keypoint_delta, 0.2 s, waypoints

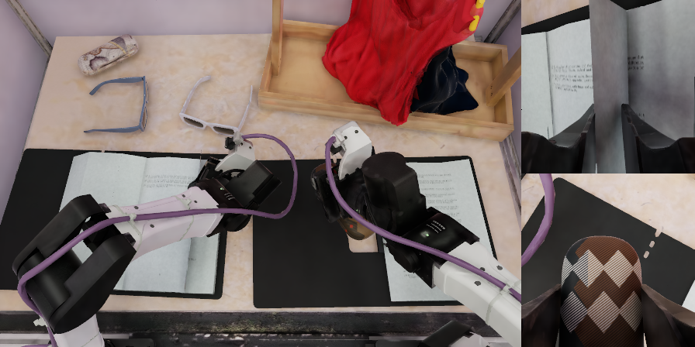R 116 694 293, -41 57 71, 87 0 50, 61. L -156 793 332, -41 58 71, 77 63 -7, 19. Camera 841, -3 91 42, 100 3 0

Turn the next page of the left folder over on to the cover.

R500500500535500520465500480 L499503506492498496499504495
